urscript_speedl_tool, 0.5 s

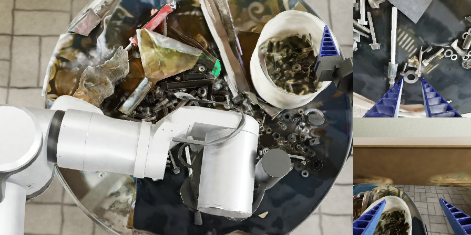R 286 681 327, -6 29 95, 100 0 7, 103. L 69 863 86, 0 100 0, 95 0 30, 37. Camera 879, 0 97 26, 100 0 0

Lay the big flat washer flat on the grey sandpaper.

speedl(in_tool([0.000, 0.000, 0.000, 0.00, 0.00, 0.00]), a=5) # right
rq_move(0) # right
speedl(in_tool([-0.002, 0.000, 0.000, 0.00, 0.01, 0.00]), a=5) # left
rq_move(208) # left
